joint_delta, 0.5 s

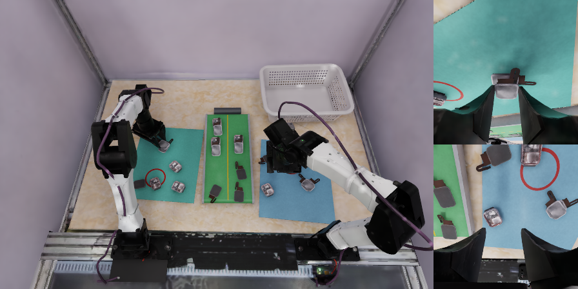R joints 36 79 62 -53 14 34, 237 -158 120, 38 1 -92, 0 -100 -1, 54. L joints 2 124 99 -64 0 -60, 400 288 36, -1 -1 -100, 88 -47 0, 33. Camera -157 25 954, 51 3 -86, 1 -100 -3

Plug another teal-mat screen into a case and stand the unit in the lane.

R500500500500500500501 L352213209541404315485
